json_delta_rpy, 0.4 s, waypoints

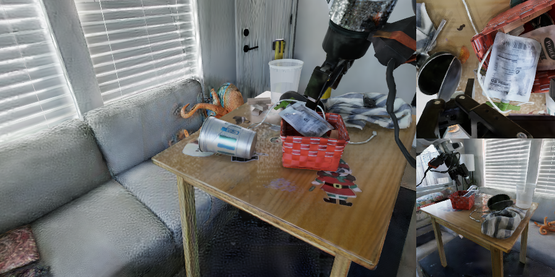R 416 88 142, 33 -18 -93, -8 97 -22, 88. Camera 143 596 346, 71 -52 -48, -62 -78 -7

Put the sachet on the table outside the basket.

{"arm": {"position": {"x": -18.0, "y": 7.6, "z": 1.4}, "rotation": {"roll": 3.1, "pitch": -0.9, "yaw": -4.8}}}
